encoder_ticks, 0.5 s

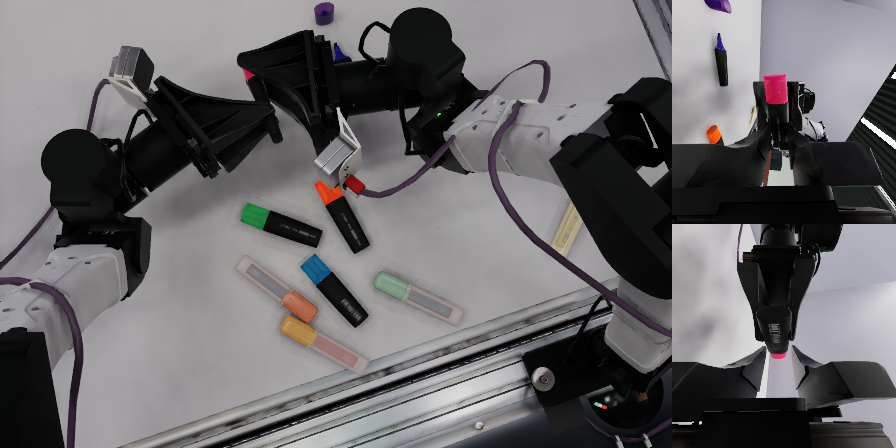R joints 21 121 59 57 -58 -85, 436 1 135, 18 98 -4, 17 1 99, 43. L joints -19 119 55 59 50 -95, 389 10 144, 35 -94 -6, 17 0 98, 26. Camera 174 -1 734, 13 -5 -99, -32 -95 0
2286,3426,2718,2701,1392,1084,43,1827,3404,2668,2720,2622,965,26

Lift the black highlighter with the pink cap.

2286,3434,2727,2709,1399,1091,8,1827,3406,2669,2721,2622,965,10
